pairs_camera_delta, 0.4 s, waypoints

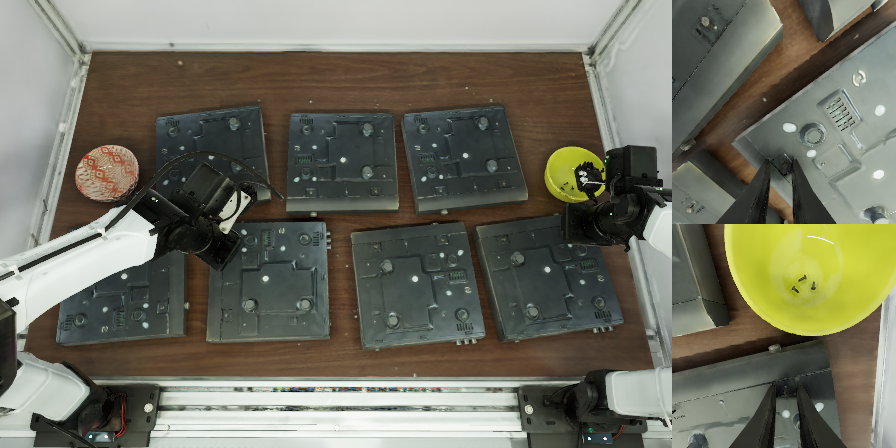R 429 11 869, 1 13 99, 100 6 -2, 19. L -198 38 857, 13 17 98, 81 54 -21, 19. Camera 861, 0 -36 -93

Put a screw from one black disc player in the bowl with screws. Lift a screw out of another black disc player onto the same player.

R: position x=-1 y=+1 z=+0 rotation rx=-0.1 ry=-0.2 rz=+0.0 grip=-19 | L: position x=+1 y=+1 z=+0 rotation rx=+0.3 ry=+0.2 rz=+0.3 grip=-19
